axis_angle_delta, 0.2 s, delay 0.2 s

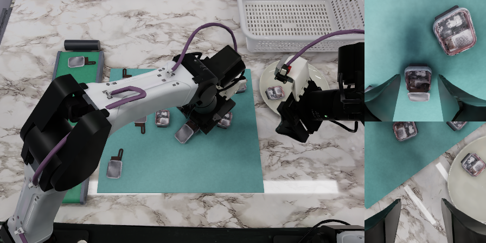R 279 -229 111, 34 53 -78, 84 -55 -1, 58. L 306 -39 24, 20 -18 -96, -70 -72 -1, 55. Camera 7 3 704, 40 0 -92, 2 -100 1

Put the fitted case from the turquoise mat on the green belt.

right position: 0.0 0.0 0.0; gripper: 6.0
left position: -0.3 0.5 -0.3; rotation: 0.52 0.85 0.01 1.8; gripper: 5.5
